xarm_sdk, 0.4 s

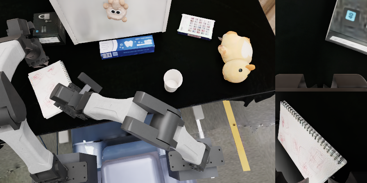R 246 238 26, 41 48 -77, -48 -60 -63, 40. L 444 312 18, 37 12 -92, 30 -95 0, 13. Camera 3 -48 830, 32 -2 -95, -11 -99 -2
right.set_servo_cartesian([245.7, 237.8, 25.6, -140.7, -1.0, -39.6])
right.set_gripper_position(456)
left.set_servo_cartesian([444.2, 311.9, 18.3, 179.8, -22.9, 17.8])
left.set_gripper_position(144)

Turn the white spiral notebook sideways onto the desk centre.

right.set_servo_cartesian([264.9, 166.3, 74.7, -137.9, -3.5, -27.2])
right.set_gripper_position(450)
left.set_servo_cartesian([406.0, 262.8, 33.2, 178.4, -12.3, 34.4])
left.set_gripper_position(136)
